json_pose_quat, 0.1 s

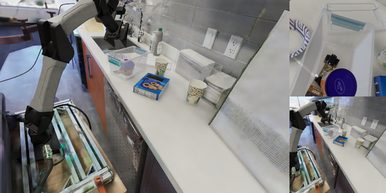R 398 316 195, 58 42 -69, 70 -69 17, 73. Camera 195 -512 455, 36 74 -57, 93 -36 11
{"arm": {"position": [0.398, 0.316, 0.195], "rotation": [0.078, -0.836, -0.383, -0.385], "gripper": 0.073}}

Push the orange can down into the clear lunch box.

{"arm": {"position": [0.387, 0.309, 0.193], "rotation": [0.072, -0.844, -0.387, -0.365], "gripper": 0.074}}
